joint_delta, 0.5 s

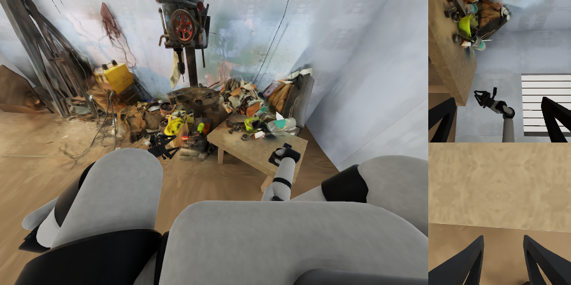R joints 7 -15 30 -103 -4 62 2, 517 -330 111, 48 -19 -86, -55 -82 -13, 41. L joints 1 55 -1 -84 111 57 -37, 512 274 287, 62 -79 -3, 0 -4 100, 89. Torso joints 440. Base. Camera 64 61 756, 69 1 -72, 1 -100 0

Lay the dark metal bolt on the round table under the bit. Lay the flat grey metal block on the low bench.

R500500500500500500500501 L498509498505527506496500
